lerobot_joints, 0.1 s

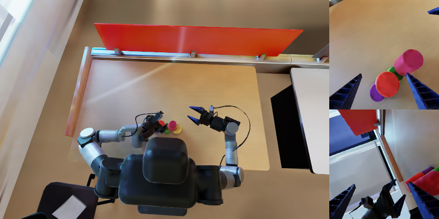R joints -9 -37 -6 -89 -116 67 -68, 405 -171 257, 49 85 -20, -34 -2 -94, 102. L joints -44 52 -60 -136 21 67 38, 347 21 205, 54 -45 -71, -64 -77 -1, 88. Camera 49 -25 1346, 32 2 -95, 5 -100 0
{"right_j1.pos": -8.9, "right_j2.pos": -37.3, "right_j3.pos": -5.6, "right_j4.pos": -89.0, "right_j5.pos": -115.6, "right_j6.pos": 66.5, "right_j7.pos": -67.7, "right_grip.pos": 99, "left_j1.pos": -43.6, "left_j2.pos": 52.3, "left_j3.pos": -60.3, "left_j4.pos": -135.8, "left_j5.pos": 20.6, "left_j6.pos": 67.4, "left_j7.pos": 38.4, "left_grip.pos": 85}

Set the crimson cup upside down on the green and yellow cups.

{"done": true}
